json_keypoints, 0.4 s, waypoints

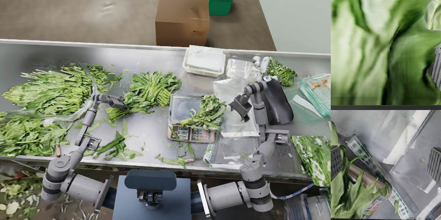R 494 -478 242, 12 -17 -98, -81 -59 0, 80. L 668 279 33, 35 -51 -79, -81 -59 2, 70. Camera -104 -48 1315, 50 3 -87, 5 -100 0
{"right": {"points": [480.4, -458.3, 359.1, 534.9, -448.9, 241.4, 453.9, -507.7, 241.8]}, "left": {"points": [625.9, 339.3, 127.2, 631.7, 252.0, 33.5, 704.7, 305.4, 32.0]}}

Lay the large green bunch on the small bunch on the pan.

{"right": {"points": [480.5, -458.3, 359.2, 535.2, -448.7, 241.5, 453.8, -507.8, 241.9]}, "left": {"points": [625.9, 338.7, 126.6, 638.3, 256.2, 32.7, 698.1, 300.0, 31.4]}}
